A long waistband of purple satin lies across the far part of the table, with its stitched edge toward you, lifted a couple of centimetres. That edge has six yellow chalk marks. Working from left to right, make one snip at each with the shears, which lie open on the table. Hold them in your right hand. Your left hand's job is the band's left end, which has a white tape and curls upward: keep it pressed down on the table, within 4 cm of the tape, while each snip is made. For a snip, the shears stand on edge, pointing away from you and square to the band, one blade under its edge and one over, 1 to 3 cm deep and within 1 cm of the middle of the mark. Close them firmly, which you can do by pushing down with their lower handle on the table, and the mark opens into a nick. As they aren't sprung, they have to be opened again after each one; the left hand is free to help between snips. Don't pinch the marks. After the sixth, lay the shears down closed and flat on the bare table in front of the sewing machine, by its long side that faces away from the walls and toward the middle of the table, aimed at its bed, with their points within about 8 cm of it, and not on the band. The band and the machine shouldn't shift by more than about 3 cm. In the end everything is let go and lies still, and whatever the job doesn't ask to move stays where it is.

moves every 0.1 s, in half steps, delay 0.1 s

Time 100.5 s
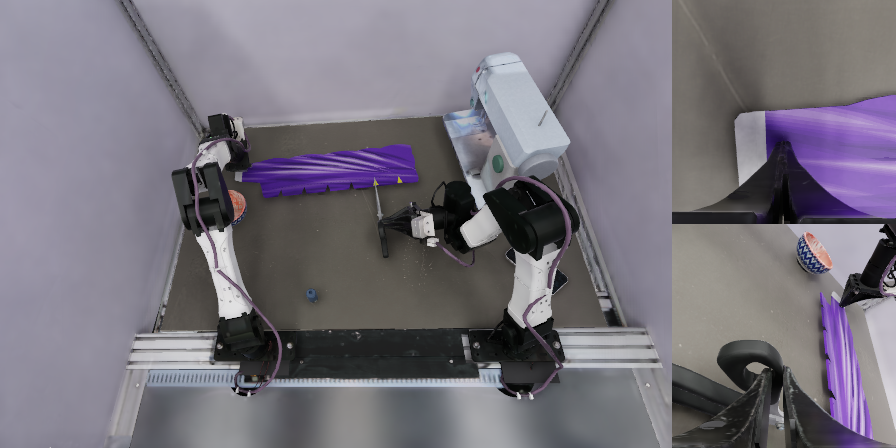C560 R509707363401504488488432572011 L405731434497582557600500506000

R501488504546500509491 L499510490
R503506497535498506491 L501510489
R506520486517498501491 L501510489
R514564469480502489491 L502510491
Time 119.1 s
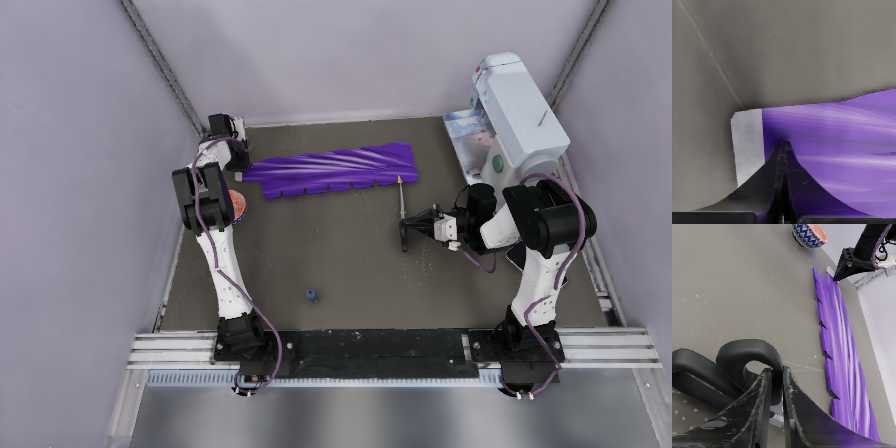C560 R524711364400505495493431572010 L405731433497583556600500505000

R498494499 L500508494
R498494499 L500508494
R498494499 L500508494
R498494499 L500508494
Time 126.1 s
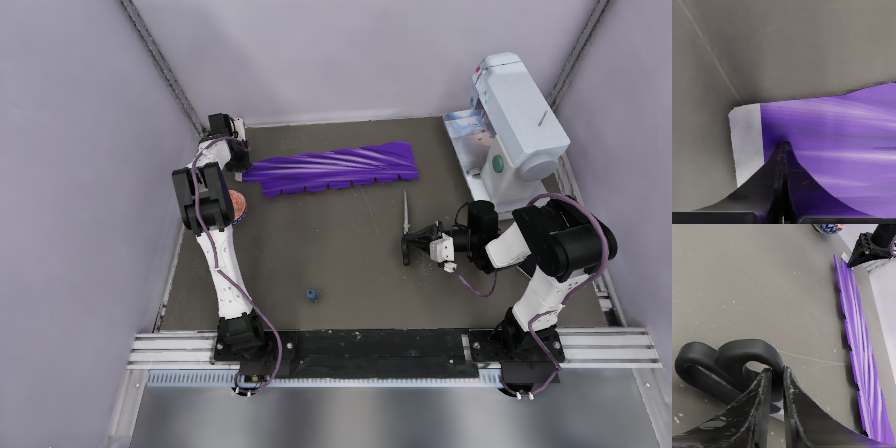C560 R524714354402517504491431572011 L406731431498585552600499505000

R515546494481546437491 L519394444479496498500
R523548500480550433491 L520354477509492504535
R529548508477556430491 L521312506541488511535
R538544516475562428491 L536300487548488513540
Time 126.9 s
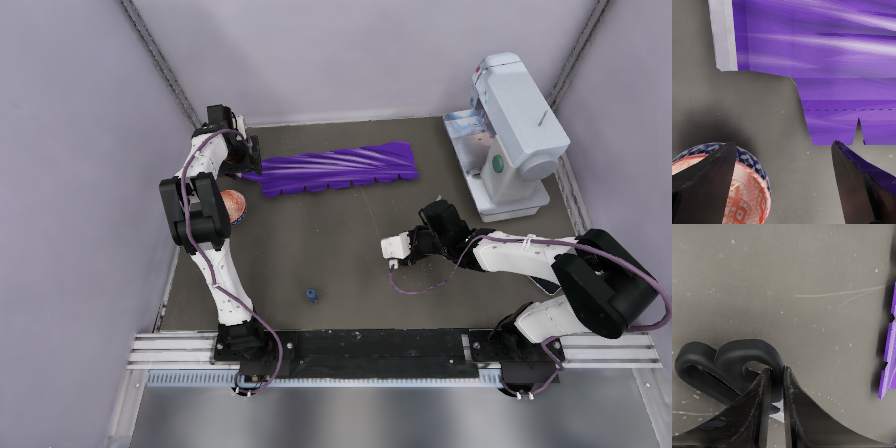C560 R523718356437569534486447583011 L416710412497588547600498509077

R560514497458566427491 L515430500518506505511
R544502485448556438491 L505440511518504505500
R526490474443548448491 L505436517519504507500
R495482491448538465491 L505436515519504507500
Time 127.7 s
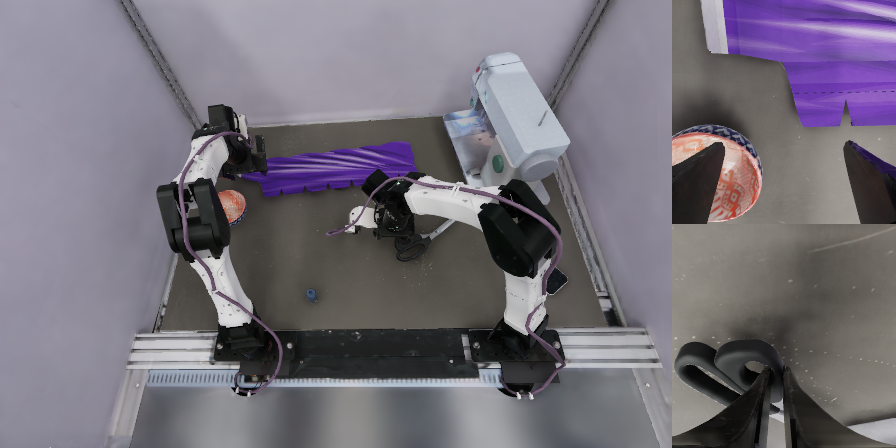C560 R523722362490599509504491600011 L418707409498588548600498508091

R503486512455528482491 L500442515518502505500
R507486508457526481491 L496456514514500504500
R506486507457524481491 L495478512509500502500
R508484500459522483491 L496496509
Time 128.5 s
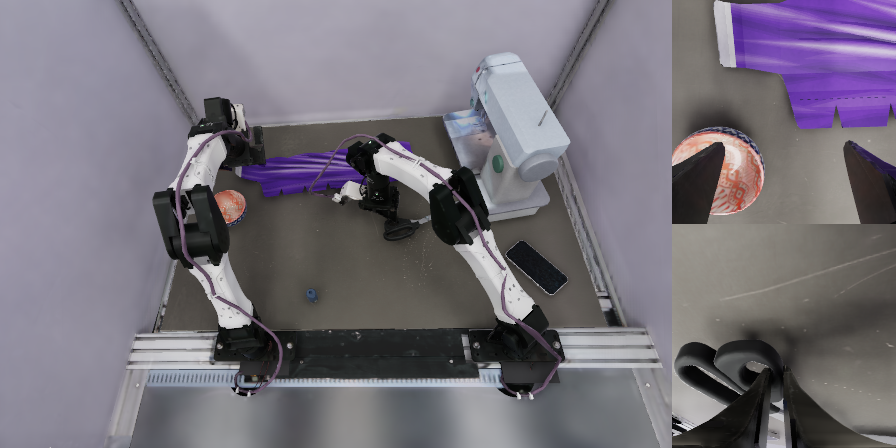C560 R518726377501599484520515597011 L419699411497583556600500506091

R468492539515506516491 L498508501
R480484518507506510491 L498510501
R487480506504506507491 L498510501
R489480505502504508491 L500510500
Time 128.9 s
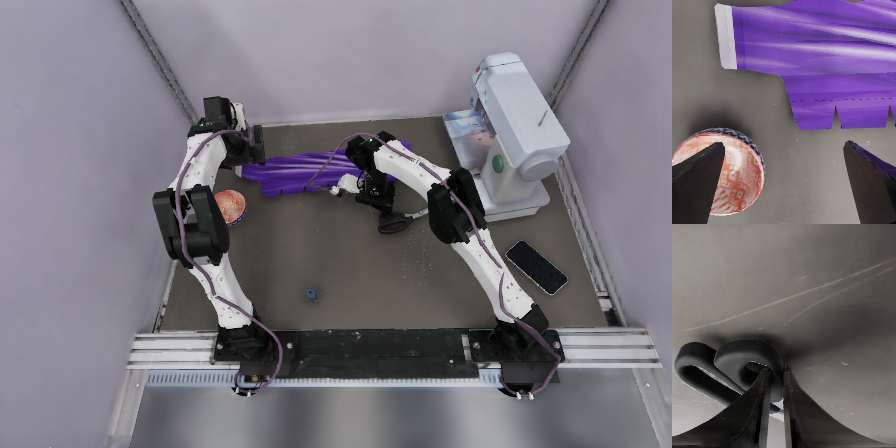C560 R515728383496600491521510597011 L419698411497583556600500506091

R490482503502504506491 L500510500
R490482503502504506491 L501508498
R492482500502504506491 L501504498
R497488497
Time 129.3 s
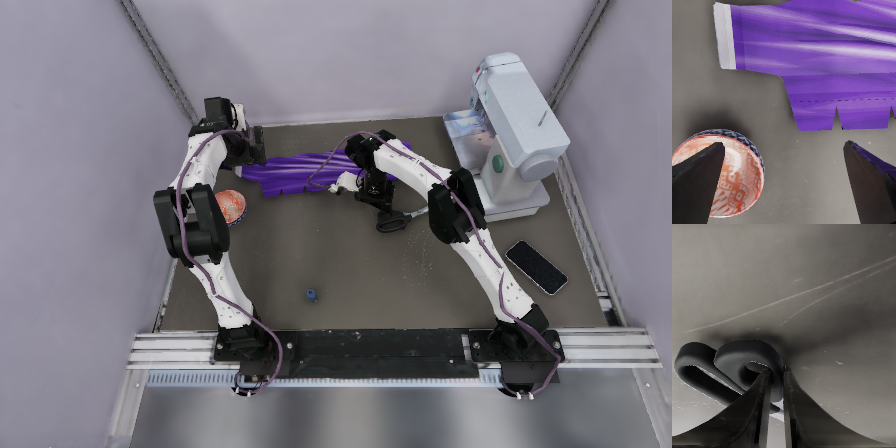C560 R514727384494600492521509597011 L419699411497583555600500506091

R499490496
R501490498
R501492498
R502492499
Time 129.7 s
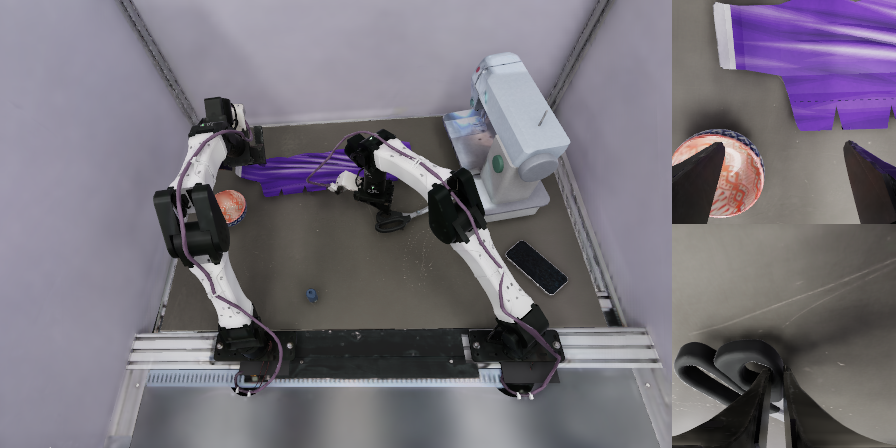C560 R514727384493599491523510597011 L419699411497583555600500506091

R502492499
R502492499
R502492499
R500492500
R499494502
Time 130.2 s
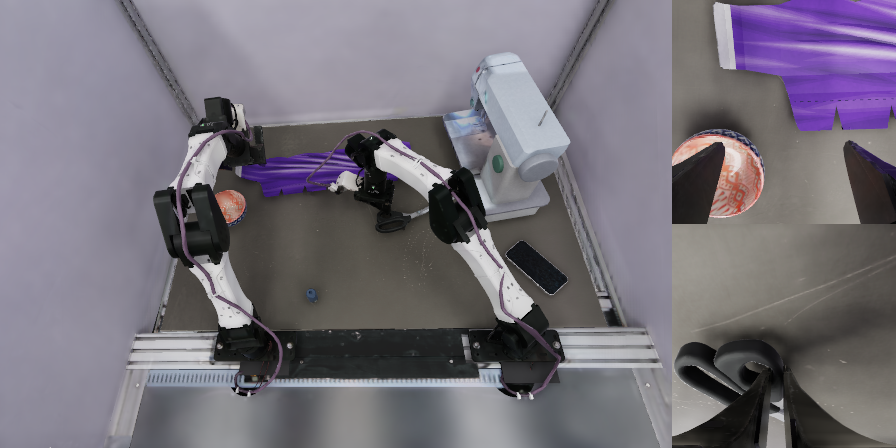C560 R514727383493599491523510597011 L419699411497583555600500506091

hold
hold
hold
R500512500504500499491
R501522502506500498491
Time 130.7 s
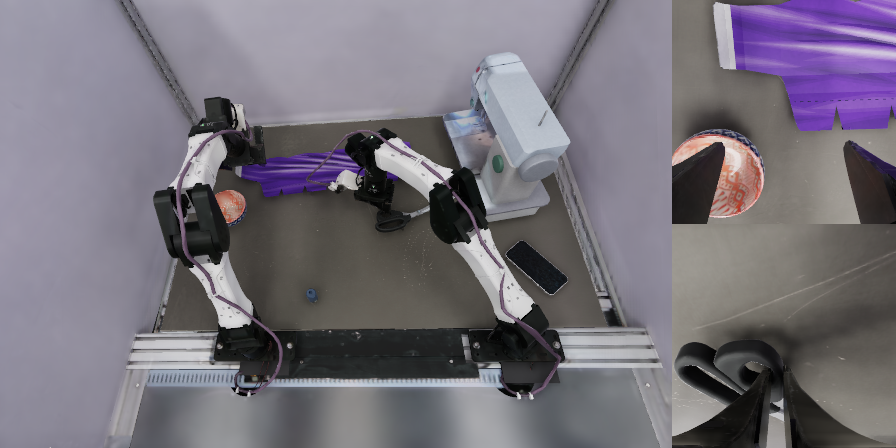C560 R514726383493599492523510597011 L419699411497583555600500506091

R501524502505500496491
R497520505506500498491
R494514508
R495516506
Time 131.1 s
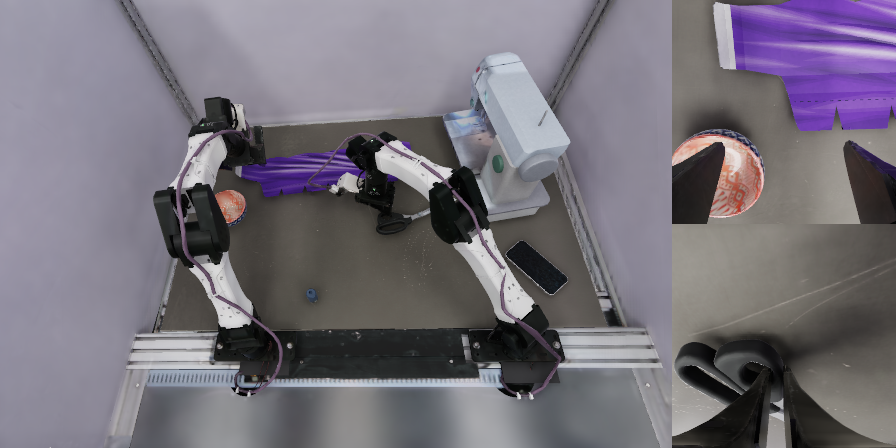C560 R514728383494599492523509597011 L419699411497583555600500506091

R495512506
R495510504
R495508504502500499517
R495508504502500499517
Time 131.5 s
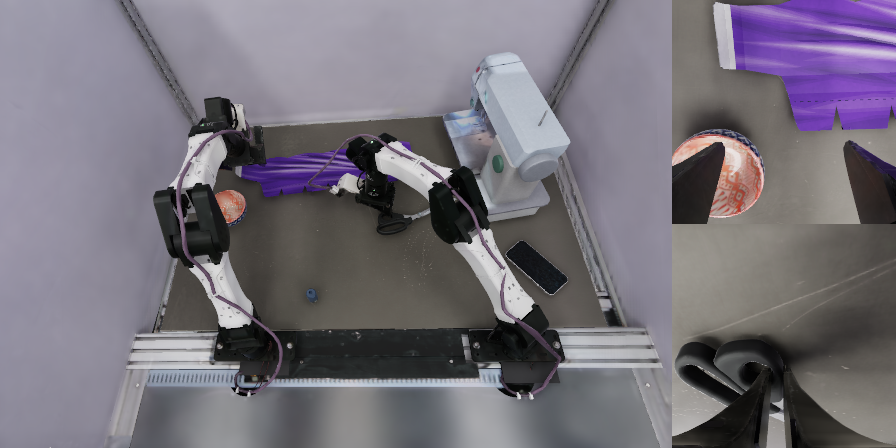C560 R515729383494600493523508597011 L419699411497583555600500506091

R495508504502498499515
R495508504
R495508504
R495508504
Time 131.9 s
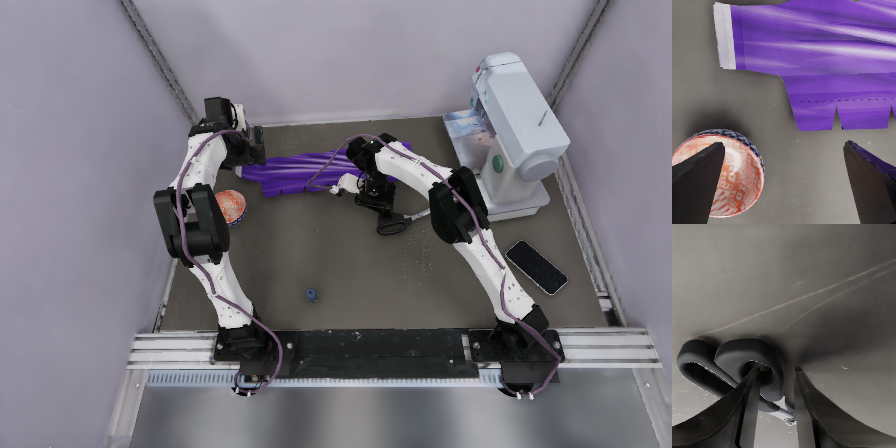C560 R515729383494600493524508597026 L419699411497583555600500506091

R494508502
R496506499
R496506501
R498492501
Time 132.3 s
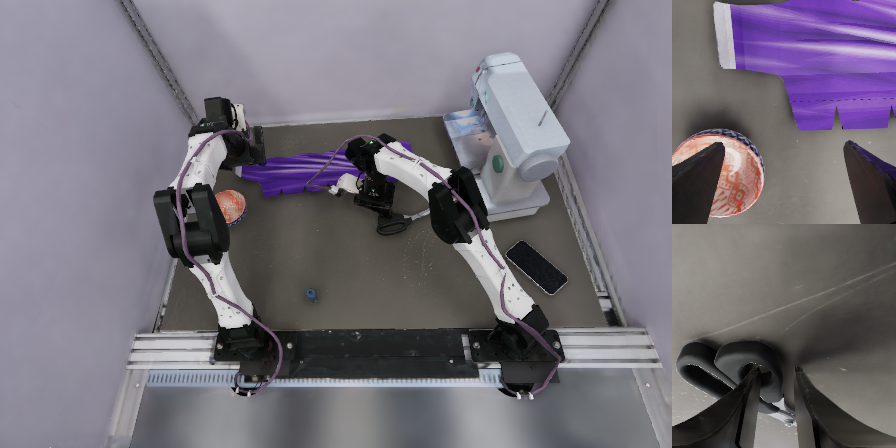C560 R514729383494600494523507597026 L419699411497583555600500506091

R501476502
R504466499
R510462491494500495500
R523460472489500491511
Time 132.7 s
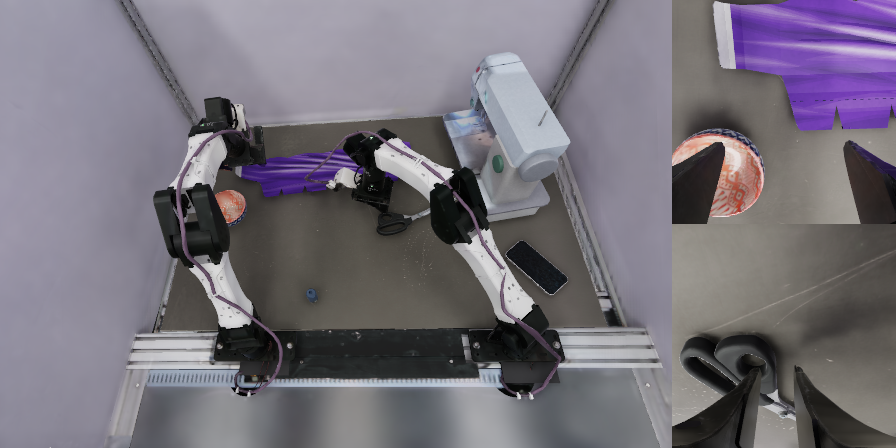C560 R512724386491600498523504597026 L419699411497583555600500506091

R535460456484500488511
R551438433478500483531
R560408420478502483523
R552382428487502491538
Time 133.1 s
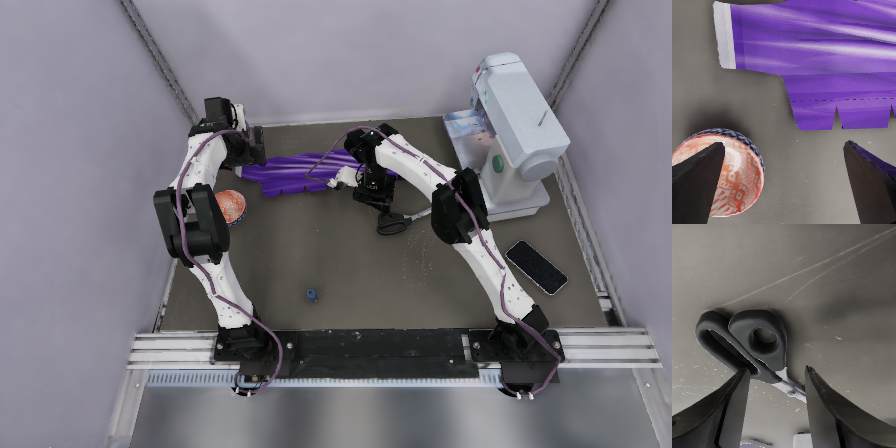C560 R515720382495600493523508597051 L419699411497583555600500506091

R543372440495502497523
R527396459501502502527
R519426472502502501513
R513460480500502500509
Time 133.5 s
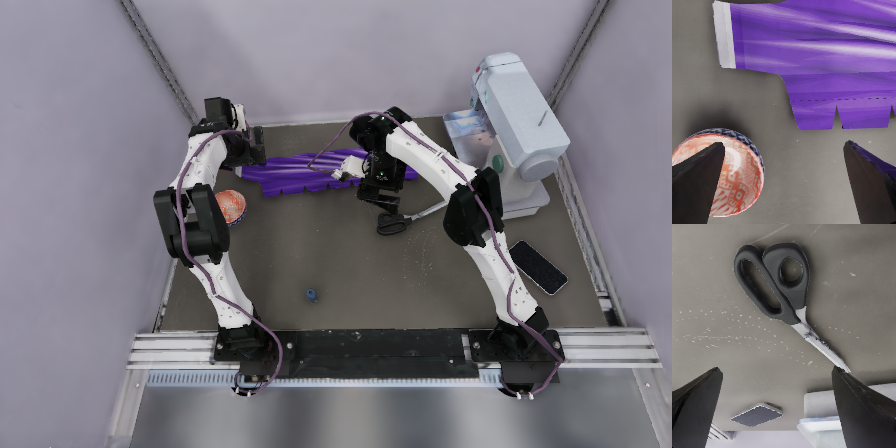C560 R519702377494600495523507597087 L419700411497583555600500506091

R510480485
R509484487
R509484487
R509484487
R509484487
R509484487
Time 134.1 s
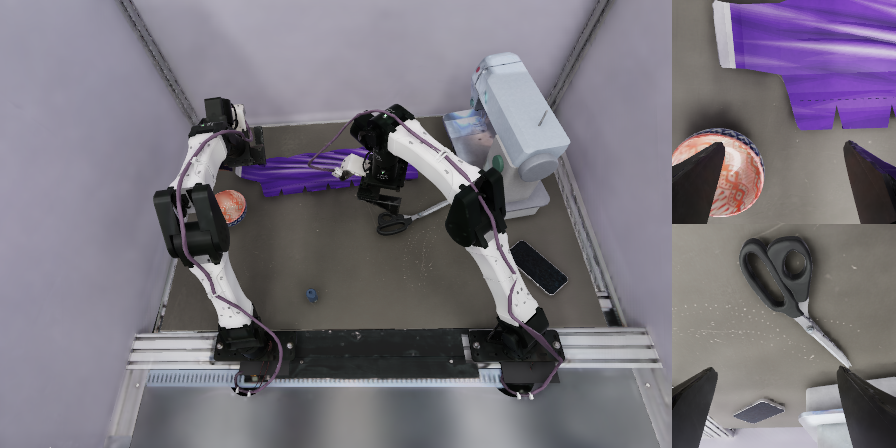C560 R519700376494600495523506597091 L419700411497583555600500506091

R507488490
R504494493
R503504495
R501510498
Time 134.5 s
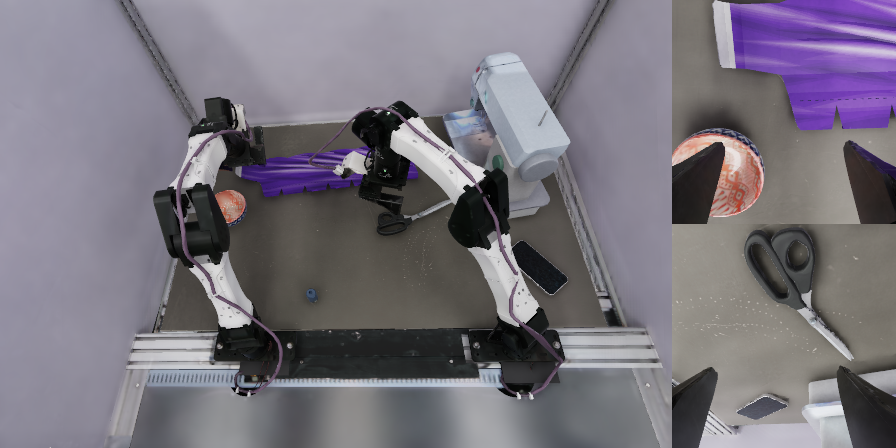C560 R520697375493600495524506597091 L419700411497583555600500506091

R502510499
R502510499
R502510499
R500508500
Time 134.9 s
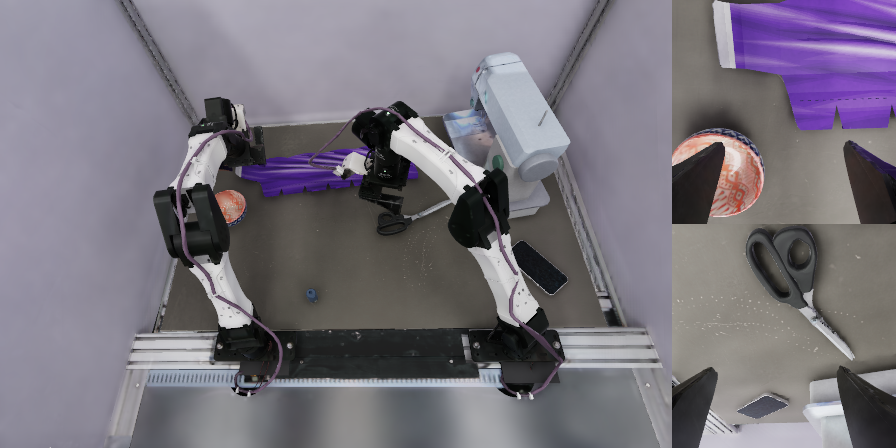C560 R520698375494600495524506597091 L419700411497583555600500506091

R499506502
R499504504
R499504504
R499504502
R499504502
R499504502
R499504502
R499504502
R499504502
R499504502
R499504502
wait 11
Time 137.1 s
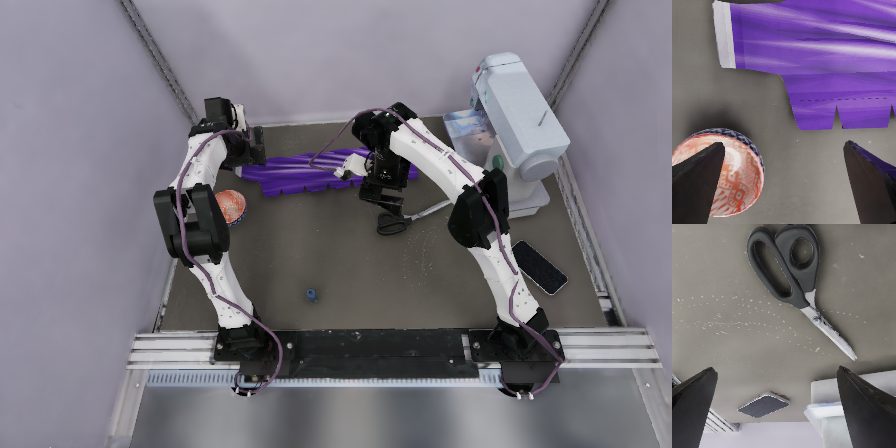C560 R520698374495600494524507597092 L419700411497583555600500506091

done
